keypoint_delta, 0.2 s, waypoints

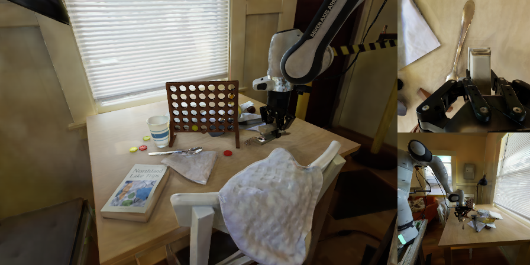R 260 392 697, 0 100 -1, 55 -1 -83, 36. Camera 441, -3 47 88, 100 6 0

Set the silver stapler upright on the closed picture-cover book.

R498500502519499471479500530
